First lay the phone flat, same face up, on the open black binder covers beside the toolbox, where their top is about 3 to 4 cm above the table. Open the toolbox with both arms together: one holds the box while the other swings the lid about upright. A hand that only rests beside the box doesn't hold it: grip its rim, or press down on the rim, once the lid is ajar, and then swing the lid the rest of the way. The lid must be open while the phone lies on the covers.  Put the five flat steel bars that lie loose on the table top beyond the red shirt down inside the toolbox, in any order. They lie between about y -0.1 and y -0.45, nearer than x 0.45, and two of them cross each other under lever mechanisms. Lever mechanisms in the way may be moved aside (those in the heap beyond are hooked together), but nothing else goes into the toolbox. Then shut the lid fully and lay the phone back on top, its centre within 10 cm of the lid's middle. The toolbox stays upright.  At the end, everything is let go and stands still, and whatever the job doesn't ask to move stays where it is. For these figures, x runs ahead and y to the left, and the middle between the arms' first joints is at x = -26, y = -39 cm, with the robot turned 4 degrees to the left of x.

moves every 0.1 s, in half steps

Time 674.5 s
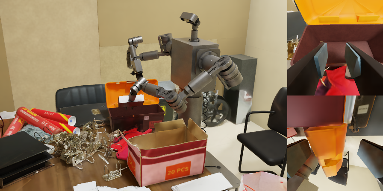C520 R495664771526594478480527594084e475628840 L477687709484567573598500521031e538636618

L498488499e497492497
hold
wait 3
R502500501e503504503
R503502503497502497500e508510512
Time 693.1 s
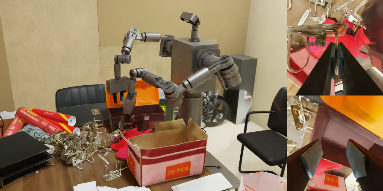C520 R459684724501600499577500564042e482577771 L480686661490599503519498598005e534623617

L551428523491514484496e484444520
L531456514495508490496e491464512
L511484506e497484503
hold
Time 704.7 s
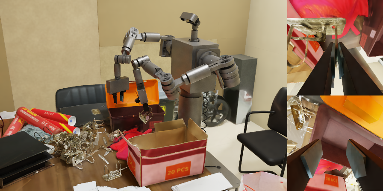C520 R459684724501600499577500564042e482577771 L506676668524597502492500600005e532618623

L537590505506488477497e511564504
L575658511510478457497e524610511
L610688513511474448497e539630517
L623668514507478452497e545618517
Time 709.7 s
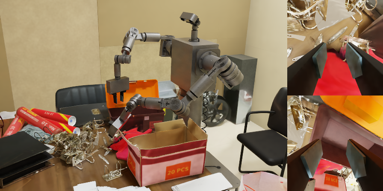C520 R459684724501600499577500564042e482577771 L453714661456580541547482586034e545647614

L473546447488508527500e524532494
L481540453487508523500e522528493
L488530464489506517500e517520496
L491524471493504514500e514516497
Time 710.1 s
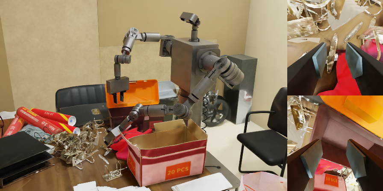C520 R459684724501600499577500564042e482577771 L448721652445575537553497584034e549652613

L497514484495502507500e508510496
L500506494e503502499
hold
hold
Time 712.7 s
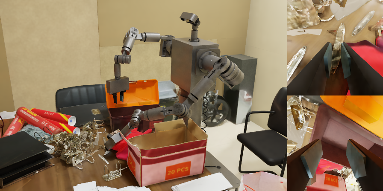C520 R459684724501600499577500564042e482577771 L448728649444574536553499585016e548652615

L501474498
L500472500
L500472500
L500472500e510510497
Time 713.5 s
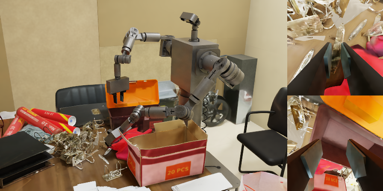C520 R459684724501600499577500564042e482577771 L449721649444575536553500585016e550654612

hold
L497490507e498496499
L495466526500502500490e493490497
L493436548499504502490e487482495
L496416567501504503490e483474494
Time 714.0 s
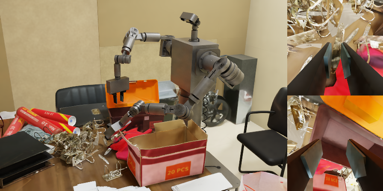C520 R459684724501600499577500564042e482577771 L448711657444574537554499584016e549651611

L506410577501504503490e481470493
L518412579e479466494
L527420576499504502490e481466495
L531436565e482470497
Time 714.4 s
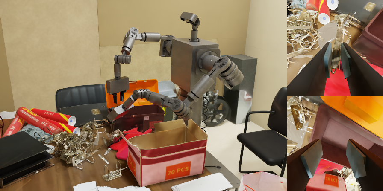C520 R459684724501600499577500564042e482577771 L452694673444574538556499583016e545645610

L529452549e485476499
L519474529e491486501
L507490511e495494502
hold
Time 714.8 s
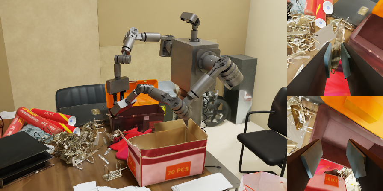C520 R459684724501600499577500564042e482577771 L455689678444574538556500583016e544643610

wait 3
L504506523499502497490e496506518
L516518576499504497490e495524560
L529522635500506500490e498544604
L541516660502506501490e506546626
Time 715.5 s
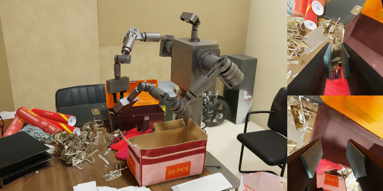C520 R459684724501600499577500564042e482577771 L459691697445574539559501581016e543648624

L540500645504504501490e511534615
L526494595e508516576
L513496541e502502529
L504500508
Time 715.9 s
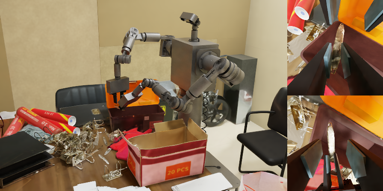C520 R459684724501600499577500564042e482578771 L464691715446573541560500580016e545653639

L500500500
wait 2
R498526495e496520492
R496572483499498502500e490560481
R499580485e491566479
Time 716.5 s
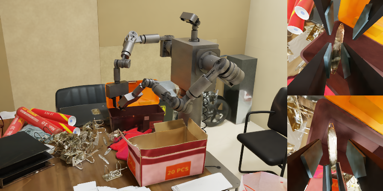C520 R458693723501600500577500564042e480584770 L464691715446573541560500580016e545653639

R505540493e497532490
R504510500
hold
hold
hold
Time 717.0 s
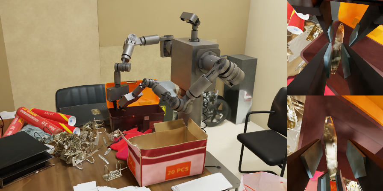C520 R459696722501600500576499564042e480587769 L464691715446573541560500580016e545653639

R500500500500500500460
R500500500500500500460
R500500500500500500474
R500500500500500500486
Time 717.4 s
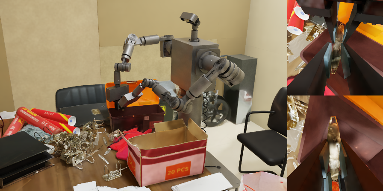C520 R458696722500600499576501566015e480587769 L464691715446573541561501579016e545653639

R500500500500500500486
R500500500500502500486
L500500500500500500519
L500500500500500500519
L500500500500502500511
hold
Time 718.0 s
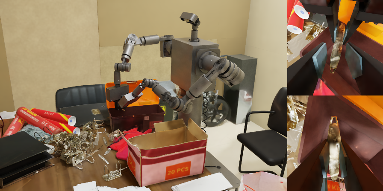C520 R458696722500600499577500564014e480587769 L464691715446573541560499580033e545653639

hold
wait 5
L502494484499498497500e496496488
L508480445496494492500e489484455
L516462406493494489500e481466420
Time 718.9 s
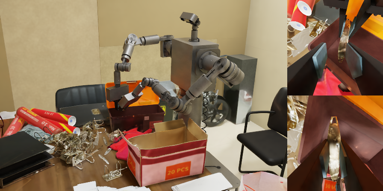C520 R458696722500600499577500564014e480587769 L466689707449577538559499581033e544650633

L524448385490494488500e481452401
L530448392489494489500e487450410
L523464427491496495500e493464440
L506486472e498484476
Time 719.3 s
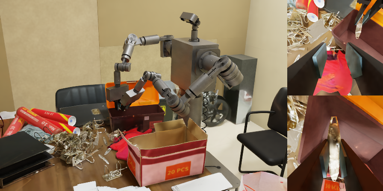C520 R458696722500600499577500564014e480588769 L471680688452582531555500583033e541643618

L500498494
hold
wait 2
R501516503e498512499
R509556510504498501490e491540501
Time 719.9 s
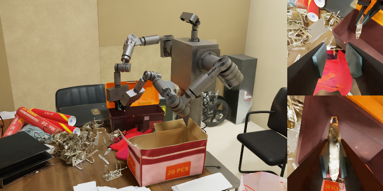C520 R459699723500600500576500565014e480590769 L471680687452582531555500583033e541642618

R523598517506498502490e487572501
R544626514e486592503
R562628510499496497490e492596505
R566608505497494497490e497582507
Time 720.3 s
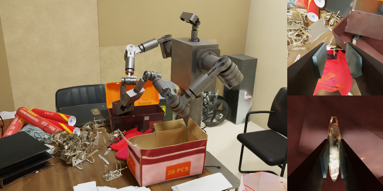C520 R467721724499600501575500566014e478606769 L471680687452582531555500583033e541642618

R548568503497496497490e500554504
R523526502e501522503
R504504501
hold
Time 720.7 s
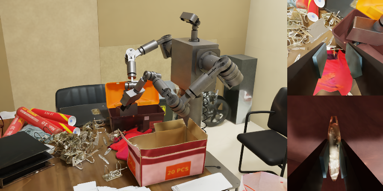C520 R473729724500600499574500567014e478613769 L471680687452582531555500583033e541642618

hold
hold
R500500500500500500527
R500500500500500500527
R502500501500500500517
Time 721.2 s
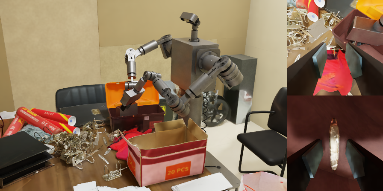C520 R473729724500600499574500567040e478613769 L471680687452582531555500583033e541642618

hold
hold
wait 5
R491490501e501494498
R471458502504502501500e499468497
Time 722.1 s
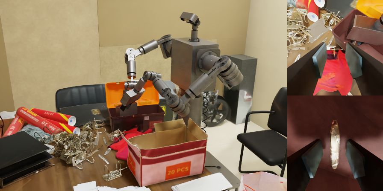C520 R471727725500600500574500567040e478610769 L471680687452582531555500583033e541642618

R450418503505504504500e500436496
R441386497503506503500e503410497
R449370494e511402498
R459366489499502502500e517400500
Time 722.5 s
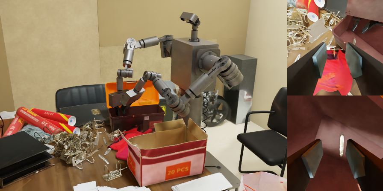C520 R461703725499600503576499565040e479593769 L471680687452582531555500583033e541642618

R475374486496502500500e520408503
R491398484494502498500e519426505
R495436490e514456503
R498474495e506482502
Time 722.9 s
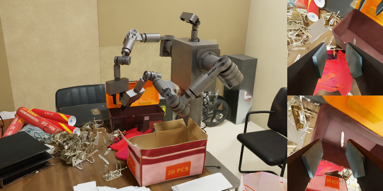C520 R458685723500600500577500564040e482579770 L471680687452582531555500583033e541642618

R498496499
hold
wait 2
L494506498e501502498
L482520491504500500500e506506496
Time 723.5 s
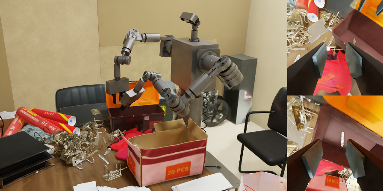C520 R458685723500600500577500564040e482579770 L470681688452582532555500583033e542643617

L465538479507502498500e510514491
L450556462508500501500e513518488
L440570448509498503500e518522485
L435584427509494503500e520524486
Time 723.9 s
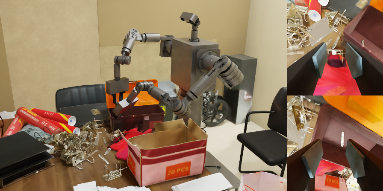C520 R458685723500600500577500564040e482579770 L458693679451578538556495583033e544647615

L439590411509492505500e522526487
L445594396505490508500e523526485
L457594386502486511500e523524485
L472586387498486510500e522522487
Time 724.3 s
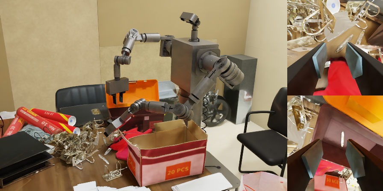C520 R458685723500600500577500564040e482579770 L447712657442573536550496587033e549652612

L484578394497486507500e519518490
L491558416497488507500e514514492
L500536449497494503500e508508495
L501514481e503502499
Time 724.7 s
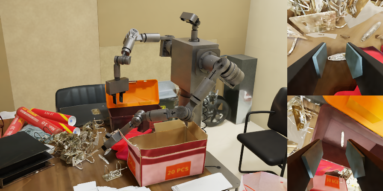C520 R458685723500600500577500564040e482579770 L445723642437571531544500590033e552654610

hold
hold
hold
hold
L499512504500500500474
